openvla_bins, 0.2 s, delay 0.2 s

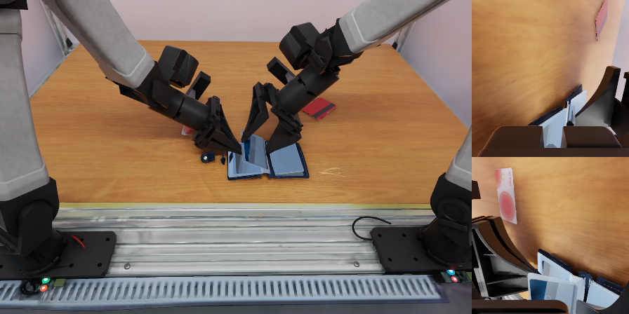R 42 -25 564, -67 56 49, 74 45 50, 58. L 5 -14 578, 81 38 45, 59 -60 -54, 0. Camera 425, 2 -70 -71

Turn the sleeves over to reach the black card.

132 125 125 129 128 128 238 128 129 129 128 128 128 0
